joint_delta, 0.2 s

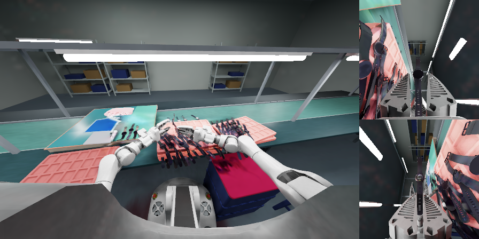R joints -66 -30 -22 -71 109 -57 18, 315 28 234, 40 92 0, 0 0 -100, 16. L joints 89 8 -13 -93 -98 48 -1, 367 106 235, 81 -59 1, -1 1 100, 59. Base. Camera -231 25 669, 84 0 -55, 0 -100 1

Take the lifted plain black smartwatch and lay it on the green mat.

R500500500500501500500486 L498497505500506498501501
